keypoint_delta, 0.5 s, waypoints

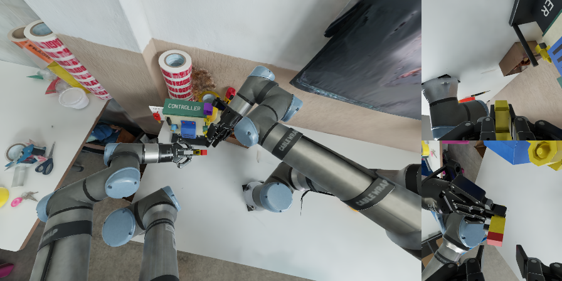R 38 493 186, -50 67 -55, 66 71 25, 46. L -25 562 170, 88 44 18, -3 -32 95, 19. Camera 762, 7 92 38, 100 -7 0

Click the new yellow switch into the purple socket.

R462517469511524507535512502 L500500500500506482499494518
